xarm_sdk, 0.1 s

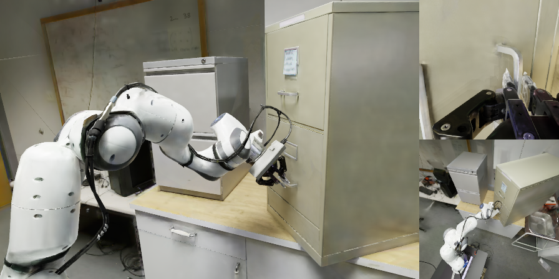R 716 -250 221, 49 -46 -74, -54 51 -68, 12. Camera -177 -528 627, 81 53 -25, 53 -84 -6
arm.set_servo_cartesian([716.4, -249.8, 220.6, -137.5, 0.0, -133.4])
arm.set_gripper_position(119)

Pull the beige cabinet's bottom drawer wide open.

arm.set_servo_cartesian([681.3, -217.1, 220.7, -137.2, 0.0, -133.4])
arm.set_gripper_position(0)
